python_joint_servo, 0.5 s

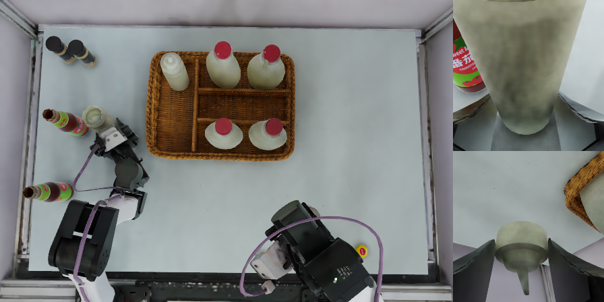R joints 38 86 93 -91 1 -93, 236 -171 227, 11 5 -99, 75 65 12, 55. L joints -11 128 43 77 -45 -1, 469 334 32, 83 56 -9, 55 -83 -6, 58. Camera 302 1 1008, 11 0 -99, 1 -100 0
right.servo_j([0.668, 1.502, 1.621, -1.583, 0.017, -1.623])
right.gripper.move(0.055)
left.servo_j([-0.197, 2.226, 0.756, 1.341, -0.785, -0.020])
left.gripper.move(0.058)

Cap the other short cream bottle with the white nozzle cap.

right.gripper.move(0.042)
left.servo_j([-0.198, 1.902, 0.790, 1.030, -0.792, -0.023])
left.gripper.move(0.040)
